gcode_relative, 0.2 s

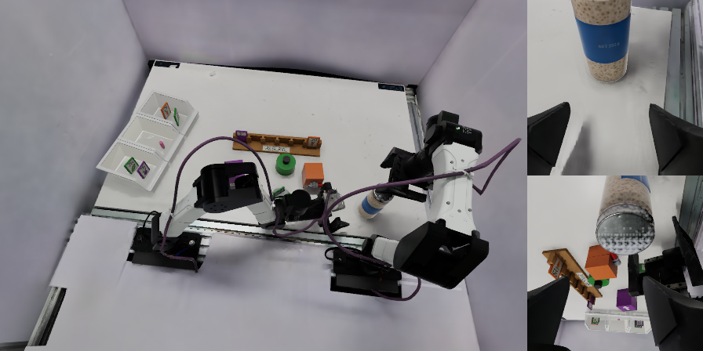R 201 -307 194, 8 6 -99, -97 22 -7, 75. L 151 -229 49, 24 -96 -11, -97 -24 -2, 83. Camera -198 5 891, 47 3 -88, 11 -99 2

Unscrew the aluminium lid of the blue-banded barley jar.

T1 G91 G1 X0.0 Y-2.0 Z-5.4 A-0.3 B0.2 C-1.2 S74.1
T2 G91 G1 X2.8 Y-12.4 Z-14.3 A0.4 B0.2 C0.0 S83.8
